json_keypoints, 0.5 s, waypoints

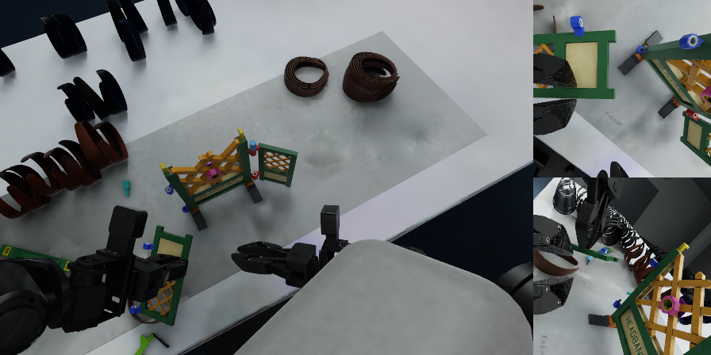R 289 25 170, 60 74 -31, 36 -59 -72, 26. L 333 148 157, 14 -42 -90, -69 -69 21, 14. Camera 165 21 872, 34 -17 -93, -44 -90 0
{"right": {"points": [217.7, -64.0, 207.3, 281.2, 38.5, 187.3, 297.8, 11.2, 153.7]}, "left": {"points": [315.3, 198.1, 264.4, 320.9, 136.4, 160.2, 344.3, 159.8, 153.1]}}

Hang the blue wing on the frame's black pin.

{"right": {"points": [208.8, -45.8, 194.6, 274.5, 55.7, 177.0, 288.8, 29.5, 141.1]}, "left": {"points": [320.1, 176.4, 272.0, 334.4, 115.7, 169.0, 347.8, 129.8, 164.5]}}
